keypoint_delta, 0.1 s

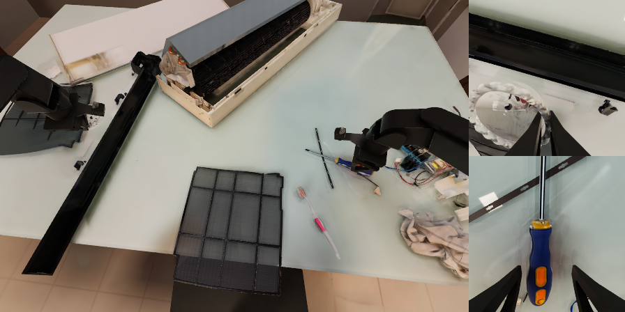R 370 549 299, -1 100 2, 42 -1 91, 55. L -434 483 376, -4 98 20, 7 20 -98, 8. Base. Camera 582, 0 87 50, 100 0 0

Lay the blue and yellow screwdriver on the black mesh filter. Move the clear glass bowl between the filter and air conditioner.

R501503501498500496502499504 L500500500500498508501502492 B500500500
